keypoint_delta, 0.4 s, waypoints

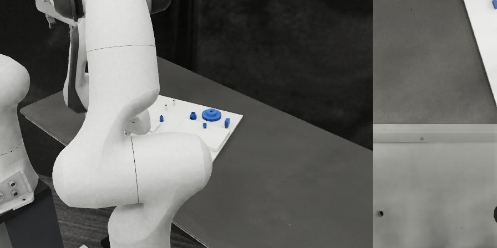R -200 802 1112, -1 100 1, 91 1 -42, 37. L -357 535 1262, -4 100 -3, 74 1 -68, 78. Camera 840, 0 57 82, 100 0 0

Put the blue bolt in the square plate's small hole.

R504452498497500498505499494 L500500500
